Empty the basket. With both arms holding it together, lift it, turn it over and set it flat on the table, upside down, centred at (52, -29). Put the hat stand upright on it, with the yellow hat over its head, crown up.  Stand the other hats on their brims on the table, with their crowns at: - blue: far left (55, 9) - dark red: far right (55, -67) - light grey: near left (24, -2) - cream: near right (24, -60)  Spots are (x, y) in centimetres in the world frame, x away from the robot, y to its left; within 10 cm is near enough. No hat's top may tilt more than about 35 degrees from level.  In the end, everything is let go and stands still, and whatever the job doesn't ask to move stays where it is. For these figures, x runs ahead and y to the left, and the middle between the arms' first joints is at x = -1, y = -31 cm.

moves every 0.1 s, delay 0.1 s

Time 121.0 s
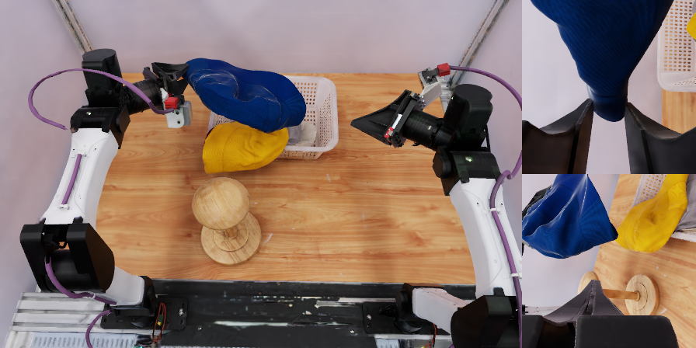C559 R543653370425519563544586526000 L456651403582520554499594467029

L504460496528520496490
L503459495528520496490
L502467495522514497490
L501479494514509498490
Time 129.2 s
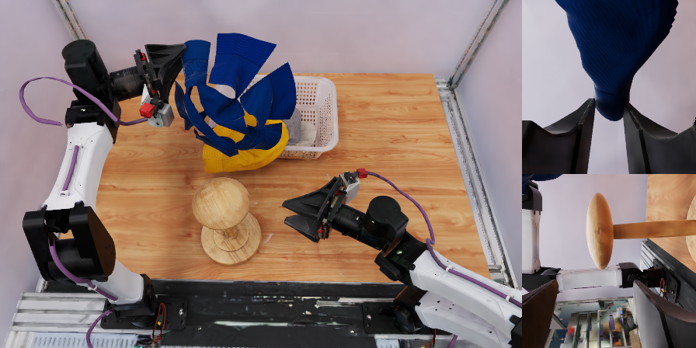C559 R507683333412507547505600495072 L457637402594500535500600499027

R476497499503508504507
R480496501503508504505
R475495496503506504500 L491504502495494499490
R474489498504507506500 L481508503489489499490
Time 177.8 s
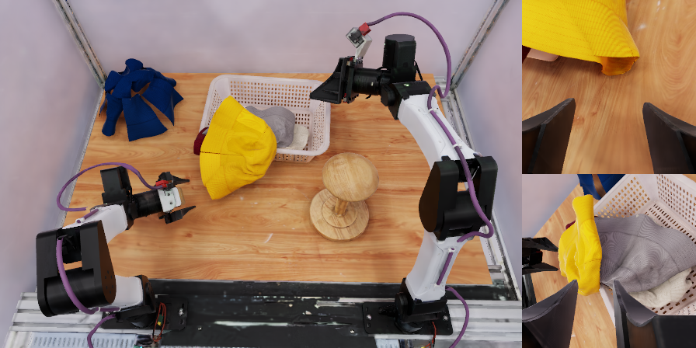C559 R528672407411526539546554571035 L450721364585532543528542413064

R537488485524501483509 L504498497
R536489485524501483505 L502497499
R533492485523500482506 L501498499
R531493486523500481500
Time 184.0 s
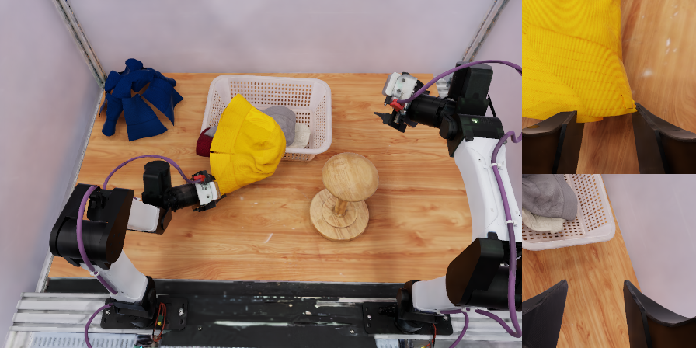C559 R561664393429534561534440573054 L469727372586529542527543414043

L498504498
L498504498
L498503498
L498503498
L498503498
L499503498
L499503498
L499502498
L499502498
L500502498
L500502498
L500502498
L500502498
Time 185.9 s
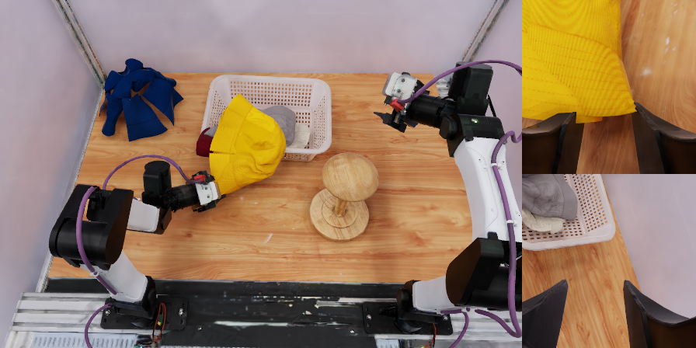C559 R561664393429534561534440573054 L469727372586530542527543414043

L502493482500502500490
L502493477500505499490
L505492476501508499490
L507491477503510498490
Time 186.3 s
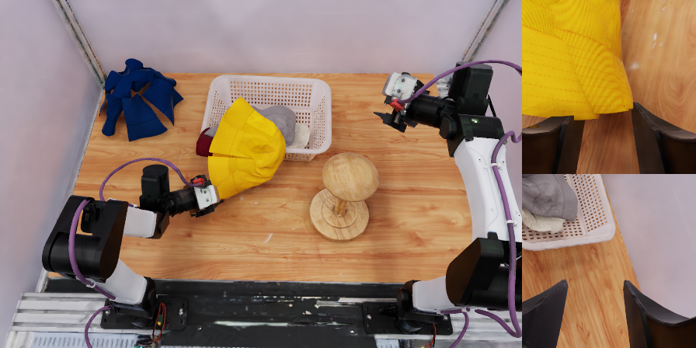C559 R561664393429534561534440573054 L468727367585534542527540413043

L508491478503511497490
L508491483504511497490
L509490485504511496490
L509490485504511496490
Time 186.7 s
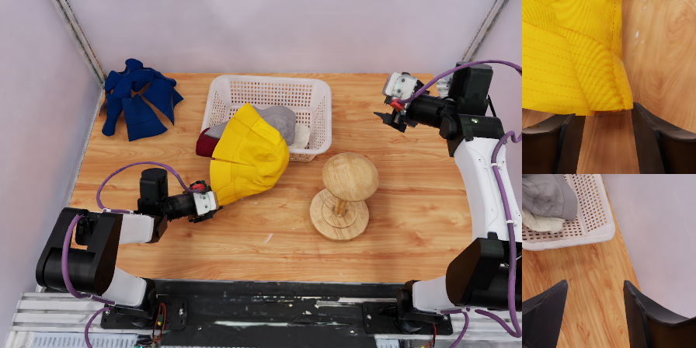C559 R561664393429534561534440573054 L468727363585535538523540411043

L510489483504511495490
L510489482503511495490
L510489483504511495490
L509488485504511495490
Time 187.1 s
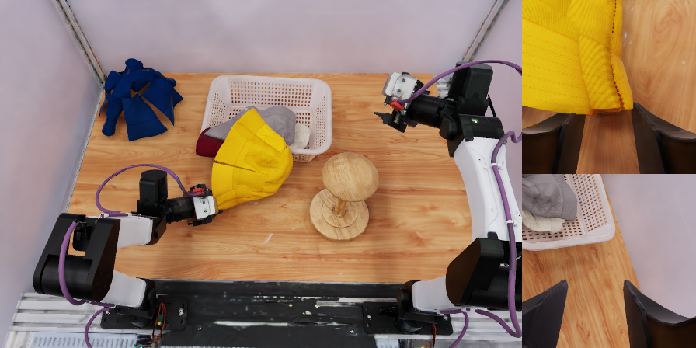C559 R561664393429534561534440573054 L468727361586536535520540410043

L509488488504510494490
L509488490504509494490
L509488493505508494490
L509488494505508494490
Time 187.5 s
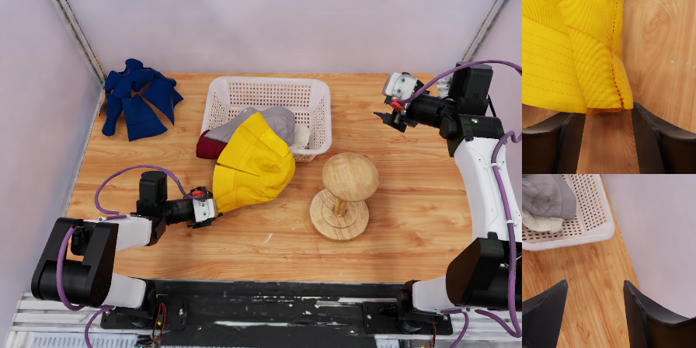C559 R561664393429534561534440573054 L468727359587536533517540410043

L509488494504507494490
L509488494504507494490
L508488495504507494490
L507488498504505495490
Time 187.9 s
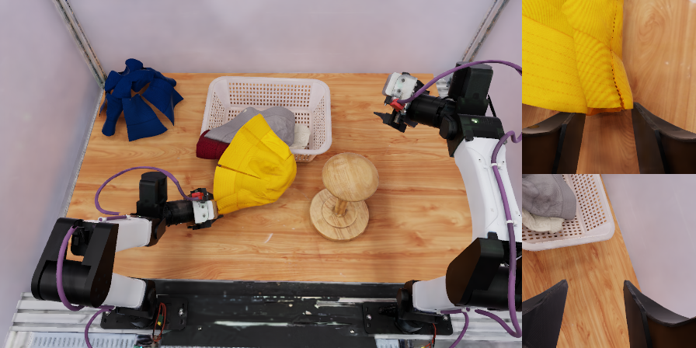C559 R561664393429534561534440573054 L469727357589535530515539409043

L505489501505504496490
L503491505505502498490
L501492506505500499490
L500494506504499500490
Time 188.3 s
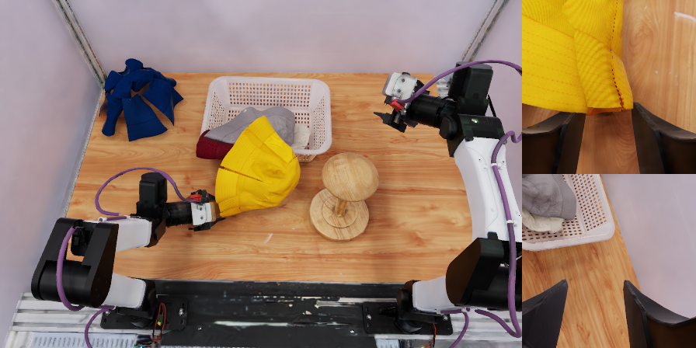C559 R561664393429534561534440573054 L471725355591531526513539409043

L499496506503499500490
L499498504
L499500503
L499501502
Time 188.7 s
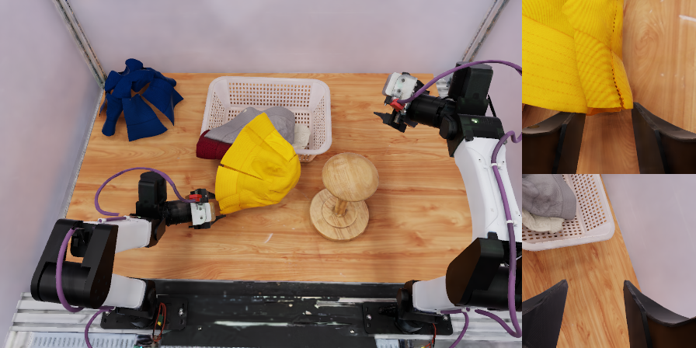C559 R561664393429534561534440573054 L471724356591530527513542410043

L499501502
L499501502
L499501502
L499501502
L499501502
L499501502
L499501502
L499501502
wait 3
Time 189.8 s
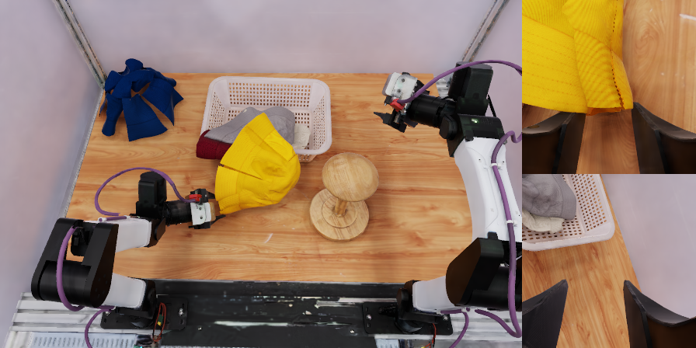C559 R561664393429534561534440573054 L471724357591530527513542410043

hold
hold
hold
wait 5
L500500489500505501490
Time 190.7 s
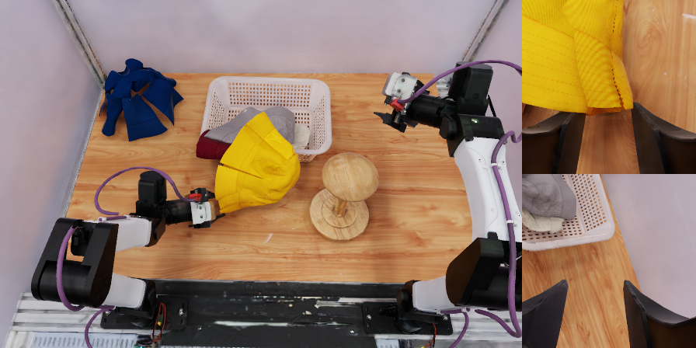C559 R561664393429534561534440573054 L471724357591530528513542410043

L500499479500510502490
L499497469500515503490
L501493462500520502490
L503494456499523501490
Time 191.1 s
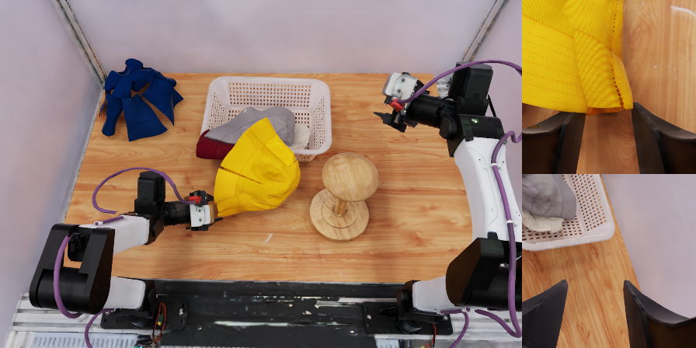C559 R561664393429534561534440573054 L469724354591534523507543410043

L503497451497524500490
L503500449491521503490
L503501450486518506490
L503501453482515510490
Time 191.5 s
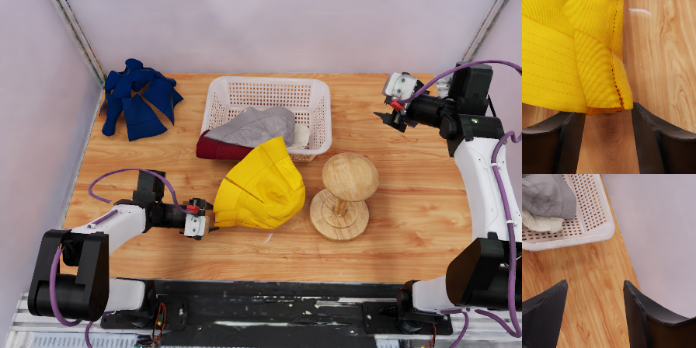C559 R561664393429534561534440573054 L469723347591540507488542410043

L502504456481512512490
L501507461483510512490
L498510465483506512490
L498510471485504512490
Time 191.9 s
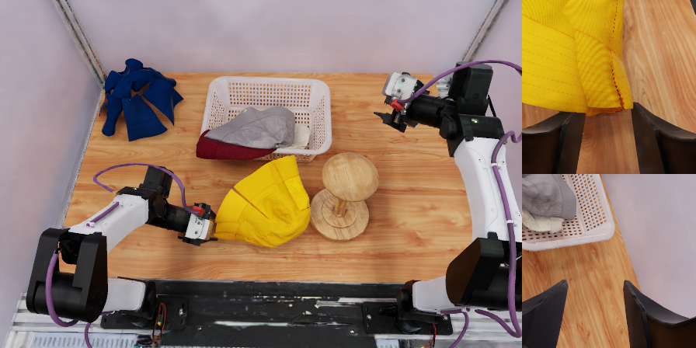C559 R561664393429534561534440573054 L469723339587550493476529407043

L498508475486502512490
L499506480488501509490
L499506482488499509490
L499507483488498509490
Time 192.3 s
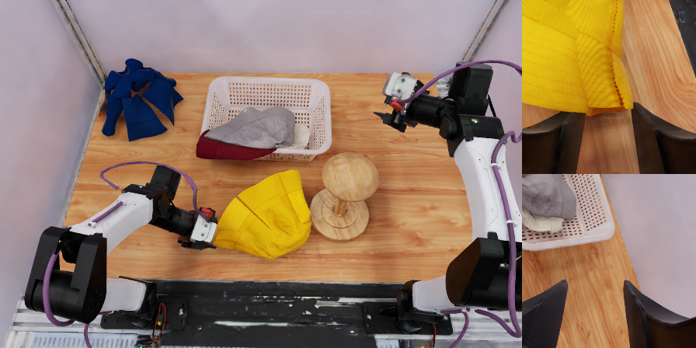C559 R561664393429534561534440573054 L469725335581557487471519406043

L499508483487498510490
L499507484488498509490
L498507486491499508490
L497507487492500507490
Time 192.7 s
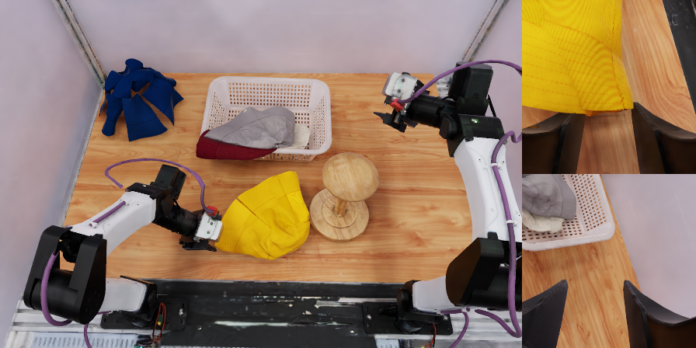C559 R561664393429534561534440573054 L469726333578561485473511404043

L496507488494500505490
L496507488495501505490
L496507488495501505490
L497507489495501504490
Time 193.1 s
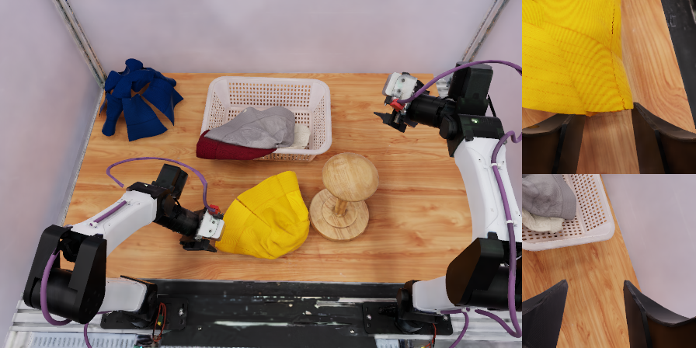C559 R561664393429534561534440573054 L469726333577562484473509404043

L497506490496501503490
L497505490496500502490
L497504491496500502490
L497504491496500501490
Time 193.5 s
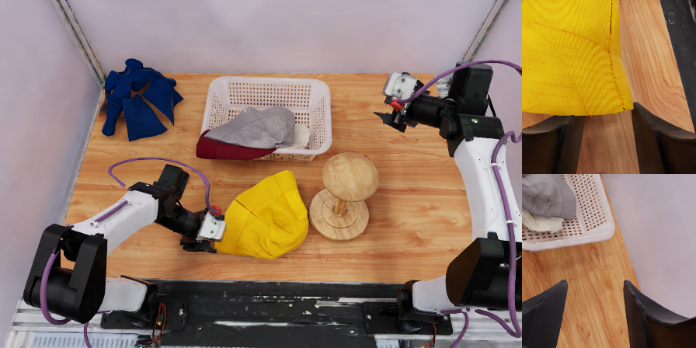C559 R561664393429534561534440573054 L469726332576563483473507404043

L498503491497500501490
L498503492497500501490
L499502493
L499501495
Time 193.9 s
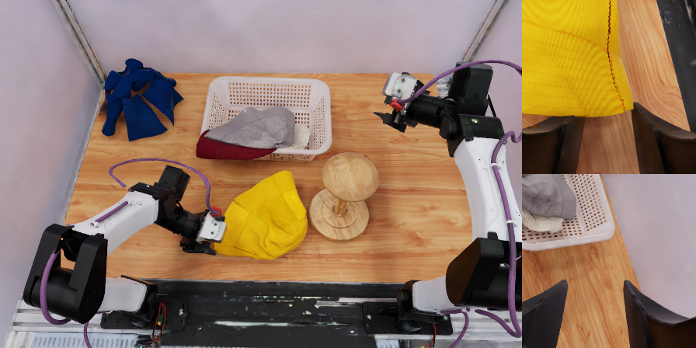C559 R561664393429534561534440573054 L469727331575564482473506404043

L499501495
L499501496
L499501496
L499501496
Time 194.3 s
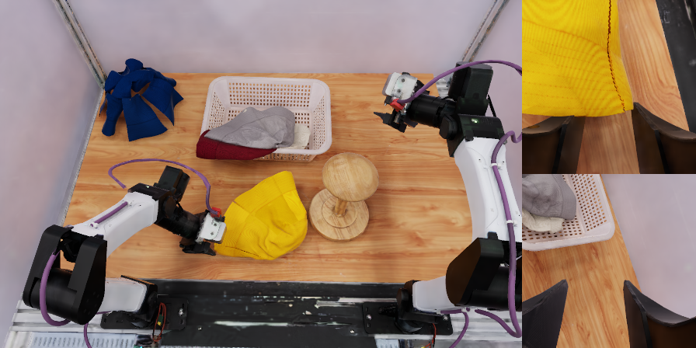C559 R561664393429534561534440573054 L468727331575564483473506404043

L499501496
L499501497
L499501497
L499501497
L499501497
L499501497
L500501497
L500501497
L499501497
R500500500510495491500 L497500498498506501490
R500500500521490481500 L494500498498512502490
R500500500531485473500 L491499499498517502490
R499497499538483468500 L489498503500519502490
R499491499543482465500 L490498503502514501520
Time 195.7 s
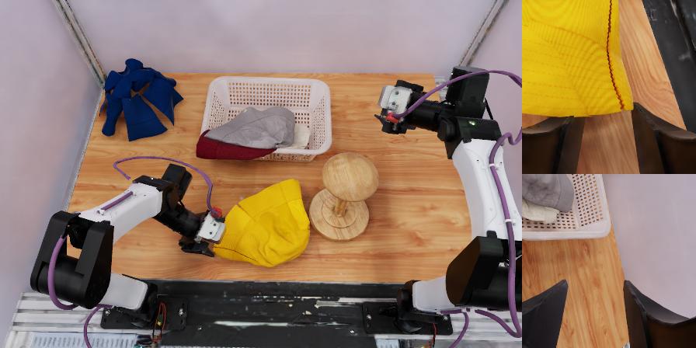C559 R562667393429536560520428567054 L468727330572563472463501407043

R499486499545481464500 L491499503503509501520
R500485500535486473500 L493499505504504501520
R500487501524491482500 L500497516508502498500
R499489500515495489500 L504496524512500496500
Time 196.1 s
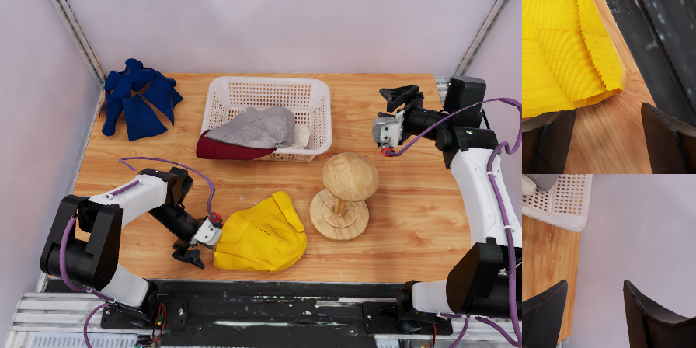C559 R562666393429536560489409540054 L464728324565564459453491412062

R499491499510497493500 L507496528513499494500
R499492499507498496500 L507495528513499494500
R500493498505499497500 L507495527512499495500
R499494498504499498500 L508495524511499495500
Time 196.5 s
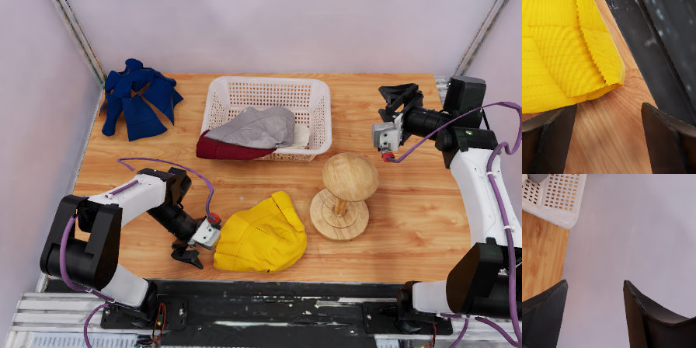C559 R562665394429535561482407533054 L464728325565565460453493412062

R500496498 L507496518508499496500
L496490514503495497500
L486483513499490498500
R500502501 L480475514497485498500
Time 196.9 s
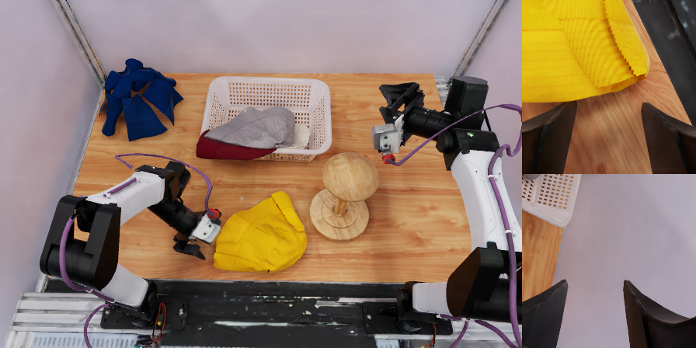C559 R562663393429534561480406529054 L464727331567566467455501411062

L478472508494484498500
L482471504495483495500
L485471505497481491500
L489471506500479488500
